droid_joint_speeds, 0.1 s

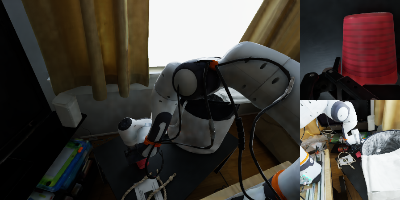R joints 26 76 10 -90 -56 152 76, 438 308 26, 7 -23 -97, -9 97 -24, 88. Camera -39 409 859, 75 -22 -62, -23 -97 6

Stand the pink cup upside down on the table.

[1.00, 0.04, -0.84, -0.13, -0.82, 0.47, 1.57, 0.00]
